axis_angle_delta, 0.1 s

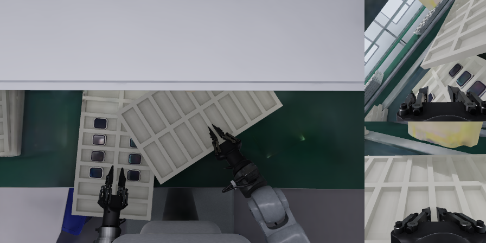R 322 -101 102, 69 44 -57, 54 -84 -1, 14. L 183 203 116, 95 -5 -31, -26 -66 -70, 38. Camera 293 6 1058, 5 -1 -100, 0 -100 1

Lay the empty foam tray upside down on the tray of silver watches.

right position: 1.6 3.2 -0.1; rotation: -0.07 0.00 1.00 9.8; gripper: 0.0
left position: -1.6 -0.5 -0.9; rotation: 0.75 -0.47 -0.47 14.7; gripper: 5.5
